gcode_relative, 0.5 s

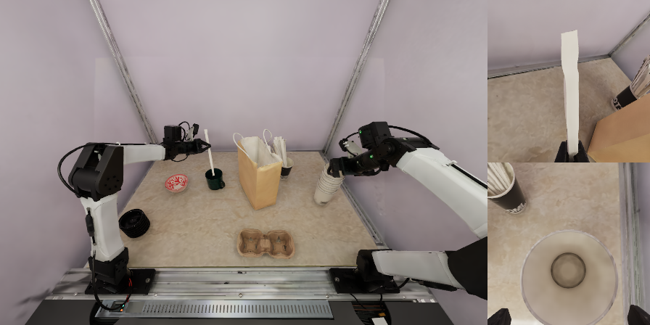R 303 -388 234, 56 3 -83, 6 -100 1, 94. L 531 178 199, 61 -72 -34, -52 -68 52, 5. Camera -155 -4 663, 77 0 -64, 0 -100 0

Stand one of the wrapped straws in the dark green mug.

T1 G91 G1 X19.0 Y0.7 Z-14.9 A0.0 B0.0 C0.0 S94.3
T2 G91 G1 X-8.9 Y-1.9 Z-25.5 A-0.2 B0.2 C-0.1 S4.7
